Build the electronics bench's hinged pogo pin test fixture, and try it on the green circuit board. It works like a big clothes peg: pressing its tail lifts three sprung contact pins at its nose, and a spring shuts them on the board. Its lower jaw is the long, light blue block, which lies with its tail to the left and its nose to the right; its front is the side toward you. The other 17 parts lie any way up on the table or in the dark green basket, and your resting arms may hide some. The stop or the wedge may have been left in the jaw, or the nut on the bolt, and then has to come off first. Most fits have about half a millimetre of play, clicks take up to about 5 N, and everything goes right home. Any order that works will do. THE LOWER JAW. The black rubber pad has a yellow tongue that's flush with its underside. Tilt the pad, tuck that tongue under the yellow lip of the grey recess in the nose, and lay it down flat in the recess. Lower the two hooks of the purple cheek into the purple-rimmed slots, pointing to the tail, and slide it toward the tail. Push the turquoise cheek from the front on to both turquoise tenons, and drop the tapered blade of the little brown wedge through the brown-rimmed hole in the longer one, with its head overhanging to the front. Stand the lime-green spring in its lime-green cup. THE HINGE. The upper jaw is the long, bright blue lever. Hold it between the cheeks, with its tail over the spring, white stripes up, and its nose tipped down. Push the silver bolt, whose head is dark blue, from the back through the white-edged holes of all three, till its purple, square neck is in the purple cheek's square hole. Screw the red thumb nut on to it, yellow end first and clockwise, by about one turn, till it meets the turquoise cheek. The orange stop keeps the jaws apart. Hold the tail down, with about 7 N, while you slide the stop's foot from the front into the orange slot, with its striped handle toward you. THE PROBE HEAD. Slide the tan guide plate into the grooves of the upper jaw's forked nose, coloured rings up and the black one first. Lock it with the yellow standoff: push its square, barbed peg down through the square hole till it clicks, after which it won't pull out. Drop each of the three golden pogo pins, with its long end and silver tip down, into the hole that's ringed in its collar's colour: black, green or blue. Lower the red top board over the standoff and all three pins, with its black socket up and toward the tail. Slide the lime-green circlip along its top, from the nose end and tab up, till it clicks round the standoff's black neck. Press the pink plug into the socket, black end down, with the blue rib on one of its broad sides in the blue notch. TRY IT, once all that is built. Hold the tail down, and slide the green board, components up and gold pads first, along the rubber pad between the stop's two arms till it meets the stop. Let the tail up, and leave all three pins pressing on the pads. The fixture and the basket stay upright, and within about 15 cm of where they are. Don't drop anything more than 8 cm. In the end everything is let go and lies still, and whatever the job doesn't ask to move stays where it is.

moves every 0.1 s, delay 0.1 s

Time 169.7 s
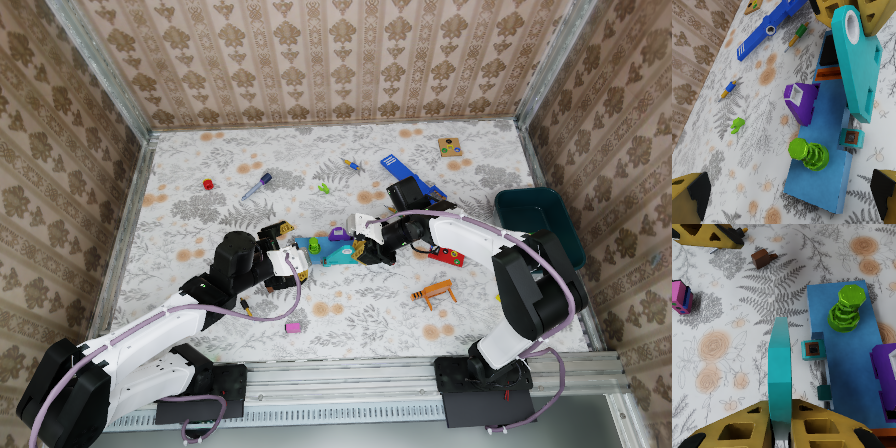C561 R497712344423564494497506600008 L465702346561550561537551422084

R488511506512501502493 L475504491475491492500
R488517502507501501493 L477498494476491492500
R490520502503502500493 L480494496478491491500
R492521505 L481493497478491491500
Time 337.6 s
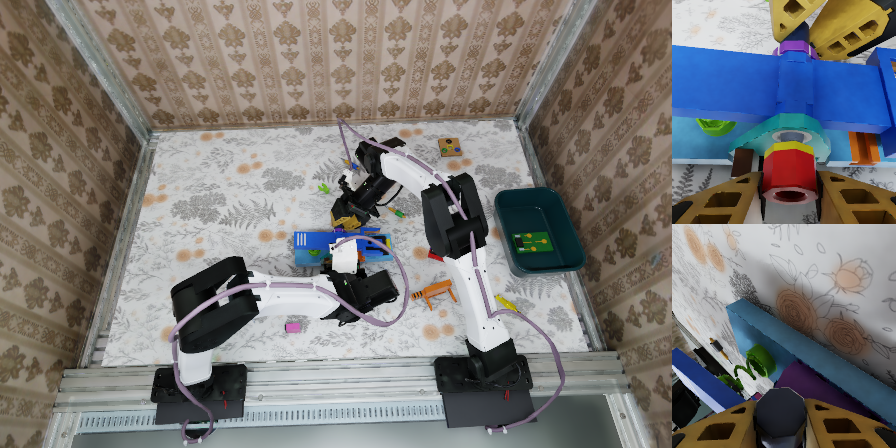C561 R489722370435567463571570502021 L490721346486560579599508511026

L484500499502506544490
L484499499501506543490
L485498499501507542490
L485497499501507541490
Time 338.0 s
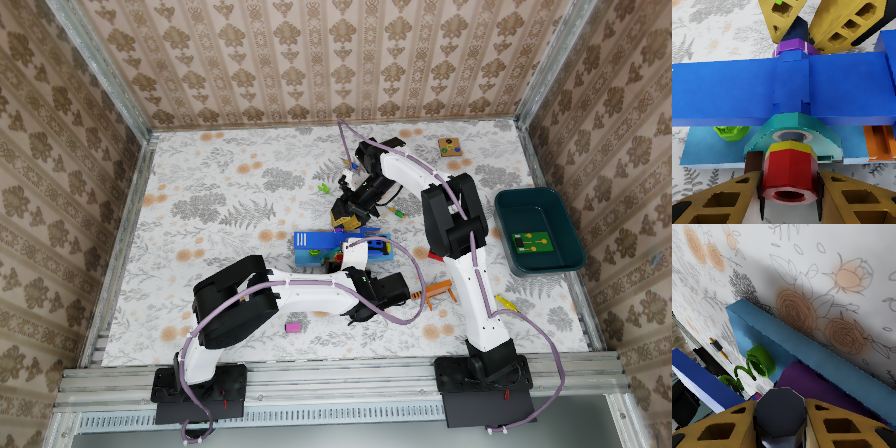C561 R489722370435567463571570502021 L490721346474558578595529510027

L486496499502507541490
L487496499502506541490
L487495500502506540490
L488494500502506538490
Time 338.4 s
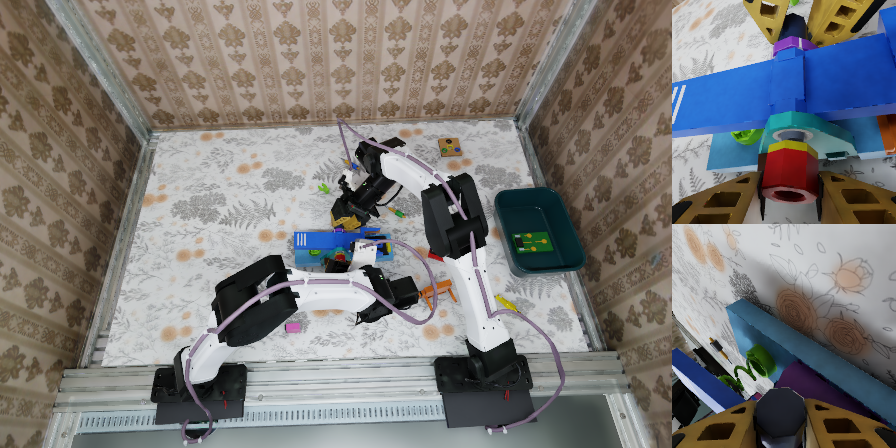C561 R489722370435567463571570502021 L489721346463552577586550507026

L491496501502505534490
L493497501503505532490
L494497501503506532490
L495497502503507533490
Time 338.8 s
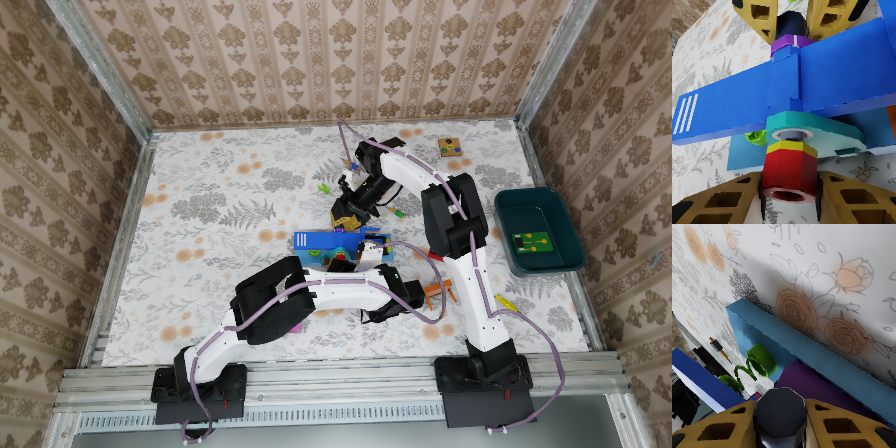C561 R489722370435567463571570503021 L489721346455548575579561508026

L497498502502508532490
L499500503502509531490
L499500503502510529490
L499500503502511527490
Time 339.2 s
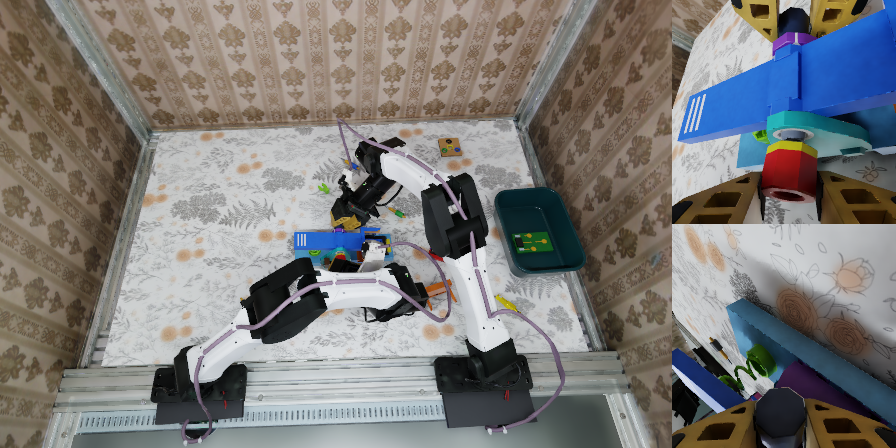C561 R489722370435567463571570503021 L489721346450545574574567510026

L499501503502511525490
L499501503502511525490
L500501503502511525490
L499501503502512524490
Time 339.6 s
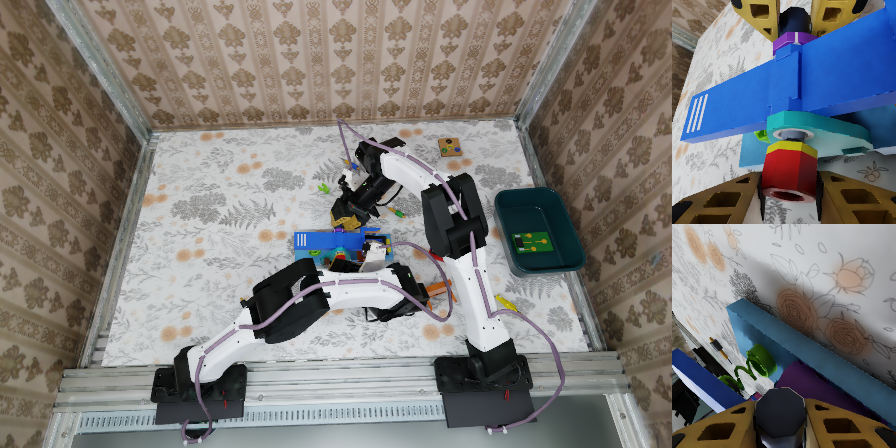C561 R489722370435567463571570503021 L489721346449545573573567510026

L499500503502512524490
L499501503502512524490
L499501503502512524490
L499501502501508517514
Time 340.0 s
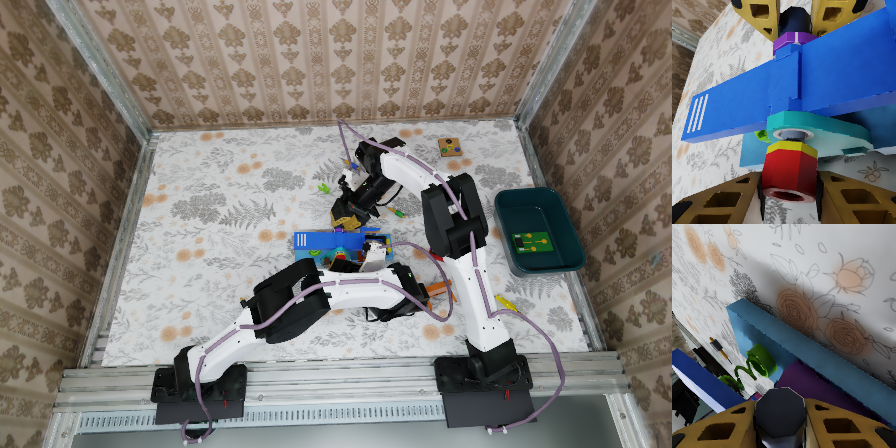C561 R489722370435567463571570503021 L489721346449545573573567510026

L499500501500504509514
L499501500500502504511
L498503498499498499500
L504506498500498492500
